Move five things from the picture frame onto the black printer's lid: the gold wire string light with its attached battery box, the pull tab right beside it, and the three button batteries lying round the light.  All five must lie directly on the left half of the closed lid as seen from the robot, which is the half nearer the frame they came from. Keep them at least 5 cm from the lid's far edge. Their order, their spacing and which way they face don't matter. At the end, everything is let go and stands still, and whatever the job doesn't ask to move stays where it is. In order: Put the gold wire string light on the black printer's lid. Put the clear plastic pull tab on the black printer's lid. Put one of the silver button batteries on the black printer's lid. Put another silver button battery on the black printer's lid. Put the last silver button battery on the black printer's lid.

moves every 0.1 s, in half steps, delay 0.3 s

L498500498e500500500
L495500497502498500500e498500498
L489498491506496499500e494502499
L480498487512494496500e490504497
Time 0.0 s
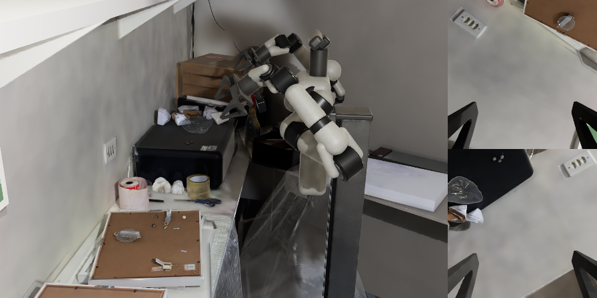C520 R514609763422562508458457420089e612636784 L496610638424564515519543412089e584636590

L475496479516492496500e488504498
L470496474518490497500e486506498
L464498471520490495500e482508499
L459496469522488495500e477506497
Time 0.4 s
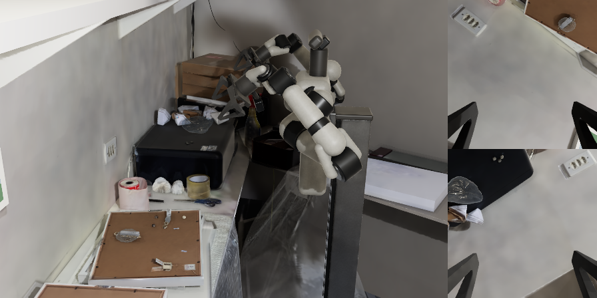C520 R514609763422562508458457420089e612636784 L493610637425564516521547414089e583636590

L455496468523486495500e475506497
L451502467525486492500e473508498
L447506465529486492500e471508498
L442508464529484492500e469508498
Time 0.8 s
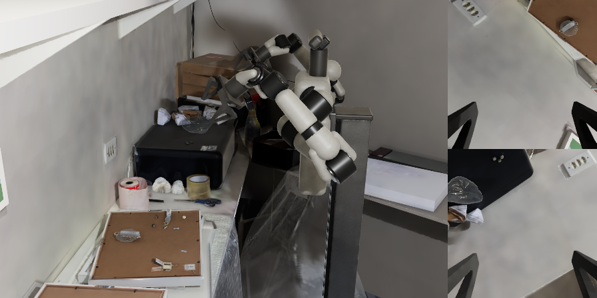C520 R514609763422562508458457420089e612636784 L486610631427565520530557423089e579637590

L441514466529484490500e465508499
L437520468530484486500e462506499
L436524473530484486500e462506499
L434532477528484484500e460506502
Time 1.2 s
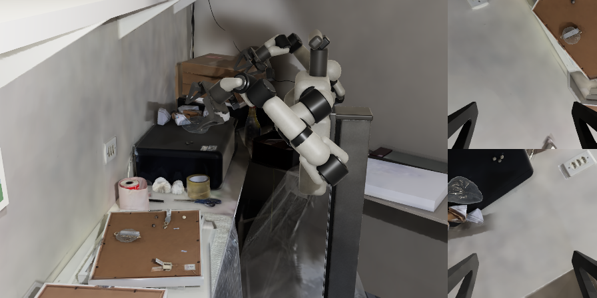C520 R514609763422562508458457420089e612636784 L475613624429566525541568439089e573639589

L433538485528484484500e458506504
L434544489527484480500e458504504
L435548497525484478500e456502504
L438554505523486479500e454500506
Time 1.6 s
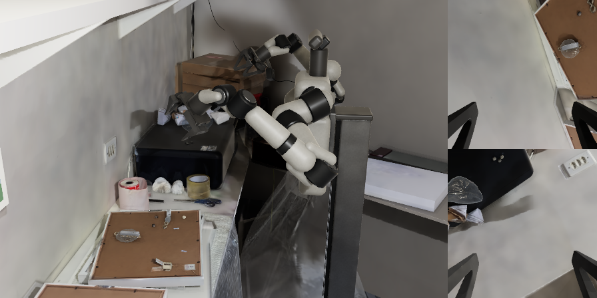C520 R514609763422562508458457420089e612636784 L462620619435569532556572459089e566640589

L442558516519488477500e455498508
L445562522517488475500e455496508
L450566531514488474500e453494511
L457566536511490474500e455492512
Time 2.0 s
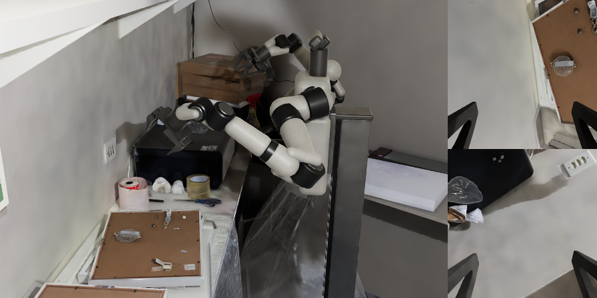C520 R514609763422562508458457420089e612636784 L450633620444573538571567477089e557641591

L464570543507490475500e457490512
L468568549505492475500e458488514
L477568552501492476500e460486514
L485568551497494476500e460484516
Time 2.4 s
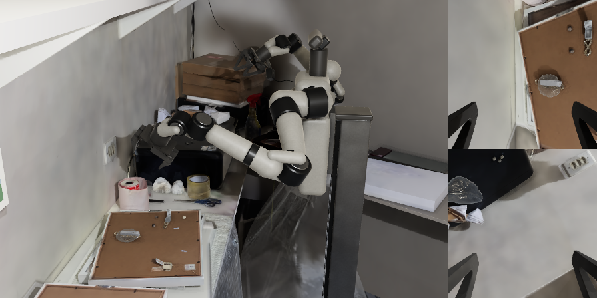C520 R514609763422562508458457420089e612636784 L441648627457580542585552488089e548640593

L493566551493496479500e464482515
L498564547491496479500e466482515
L504560544487496480500e466480517
L510558539485496482500e468480517
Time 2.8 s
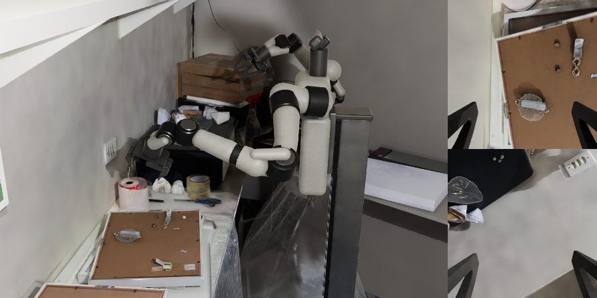C520 R514609763422562508458457420089e612636784 L438665638471587540593535491089e540637596

L515552536484498484500e472480516
L518550528482498486500e476478514
L519546522482498488500e478478513
L520542513481498491500e480480513
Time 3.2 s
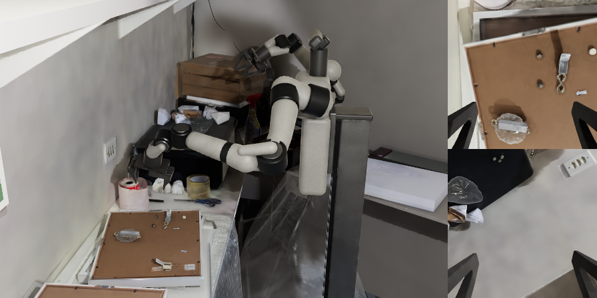C520 R514609763422562508458457420089e612636784 L440679647485594531598519491089e534634599

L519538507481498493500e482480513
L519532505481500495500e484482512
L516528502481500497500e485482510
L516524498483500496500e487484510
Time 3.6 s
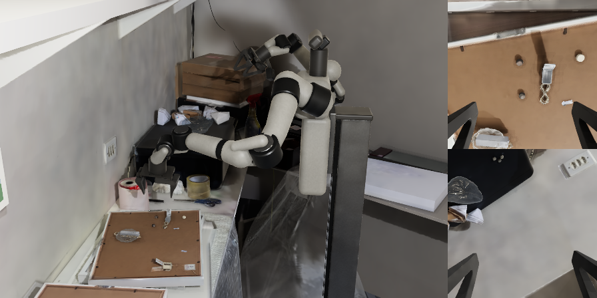C520 R514609763422562508458457420089e612636784 L446690651494598519599508489089e530630602

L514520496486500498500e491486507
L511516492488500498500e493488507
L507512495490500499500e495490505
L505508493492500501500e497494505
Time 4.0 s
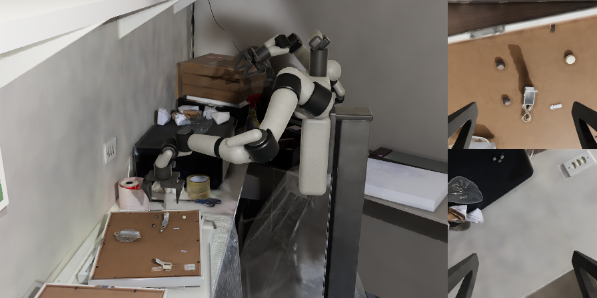C520 R514609763422562508458457420089e612636784 L450696652499600507599502488089e527627604

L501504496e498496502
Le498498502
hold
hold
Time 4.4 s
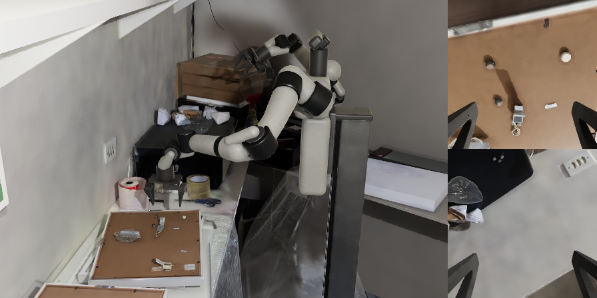C520 R514609763422562508458457420089e612636784 L452698651500600501599500487089e526625605

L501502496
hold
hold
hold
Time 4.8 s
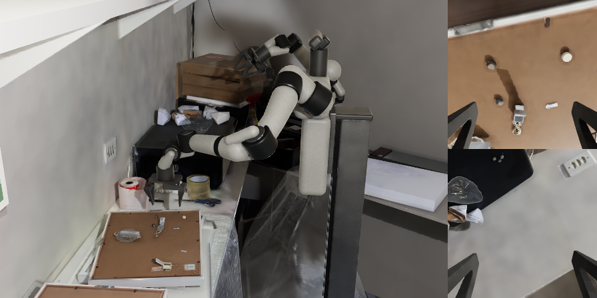C520 R514609763422562508458457420089e612636784 L452698651499600501599501487089e526625605

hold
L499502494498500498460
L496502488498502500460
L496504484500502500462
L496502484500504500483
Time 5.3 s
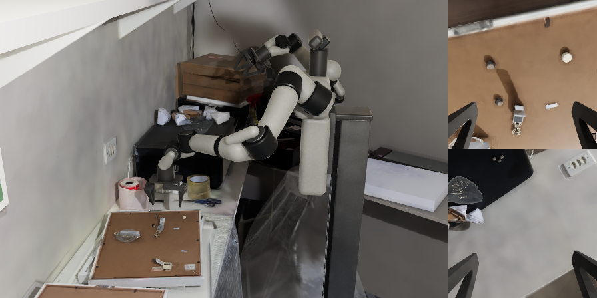C520 R514609763422562508458457420089e612636784 L452698651499600501599501487083e526625605

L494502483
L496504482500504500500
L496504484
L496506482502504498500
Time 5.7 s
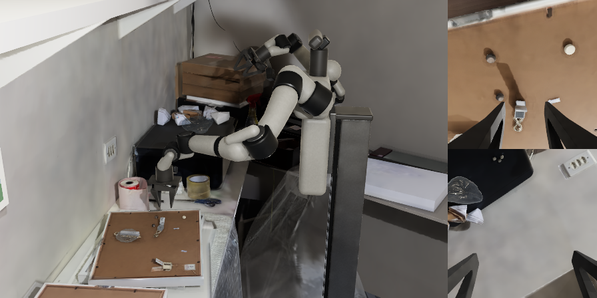C520 R514609763422562508458457420089e612636784 L451699649499600499599501486037e526624604

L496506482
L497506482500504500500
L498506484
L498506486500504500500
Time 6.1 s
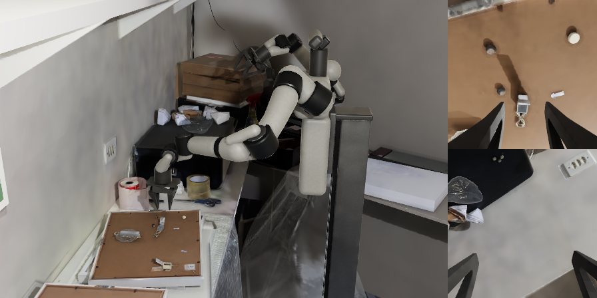C520 R514609763422562508458457420089e612636784 L450699646499600499599501484038e527624603

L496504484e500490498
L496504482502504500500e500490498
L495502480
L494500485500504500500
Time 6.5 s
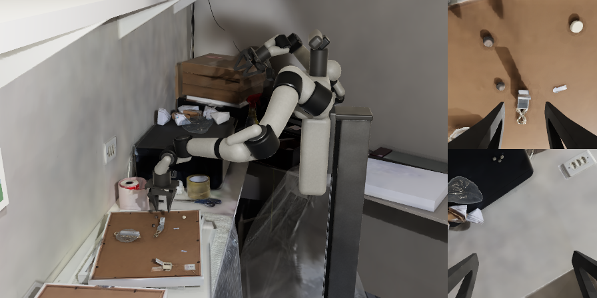C520 R514609763422562508458457420089e612636784 L449700643498600499598501482038e527624603

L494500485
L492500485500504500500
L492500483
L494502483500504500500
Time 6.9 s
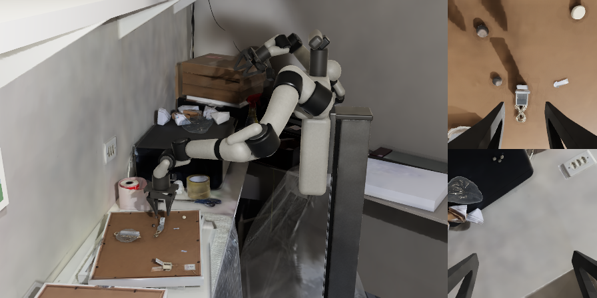C520 R514609763422562508458457420089e612636784 L449701640499600499598500480038e528623602

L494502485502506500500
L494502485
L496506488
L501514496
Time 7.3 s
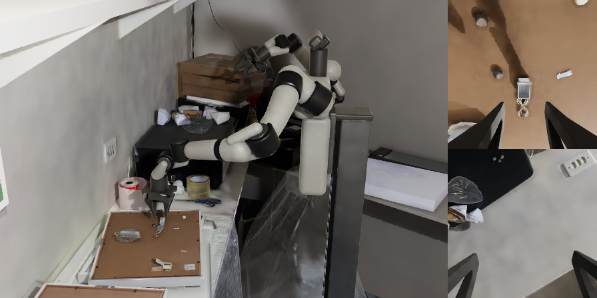C520 R514609763422562508458457420089e612636784 L448701638499600499597500478038e528622602

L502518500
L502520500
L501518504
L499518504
